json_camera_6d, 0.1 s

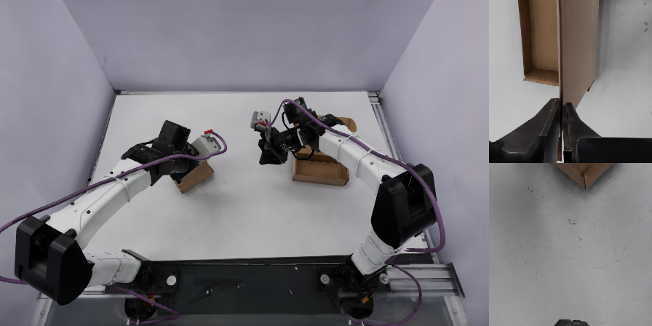R 54 -11 822, -75 26 61, 18 -80 57, 0. L -182 21 822, 21 2 98, 60 79 -14, 1. Camera 862, 0 -51 -86
{"right": {"position": [0.054, -0.011, 0.822], "rotation": [-0.637, -0.535, -0.555, 0.179, -0.803, 0.569], "gripper": 0.000}, "left": {"position": [-0.182, 0.021, 0.822], "rotation": [0.776, -0.611, -0.156, 0.595, 0.791, -0.140], "gripper": 0.001}}

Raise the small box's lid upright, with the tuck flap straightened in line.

{"right": {"position": [0.042, -0.022, 0.796], "rotation": [-0.571, -0.498, -0.653, 0.128, -0.839, 0.529], "gripper": 0.000}, "left": {"position": [-0.190, 0.029, 0.824], "rotation": [0.794, -0.596, -0.117, 0.540, 0.781, -0.313], "gripper": 0.000}}
